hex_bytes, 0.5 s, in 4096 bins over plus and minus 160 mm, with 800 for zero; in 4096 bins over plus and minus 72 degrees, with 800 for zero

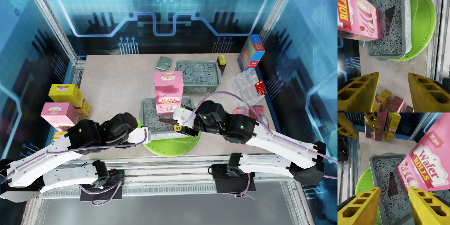R 54 668 338, -72 56 41, 23 -37 90, 48. L -120 682 298, 31 79 52, 2 54 -84, 51. Camera 931, 2 87 48, 100 -2 0

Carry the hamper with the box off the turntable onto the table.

667A9C76574C82FC1777E9EE99FA9681176780E771
